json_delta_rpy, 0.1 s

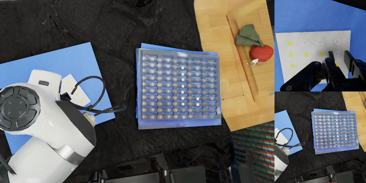R 436 326 39, 0 0 -100, -64 77 0, 21. Camera 448 238 720, 10 -25 -96, 5 -96 26

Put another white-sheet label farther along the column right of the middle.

{"arm": {"position": {"x": 0.1, "y": -0.3, "z": -2.2}}}
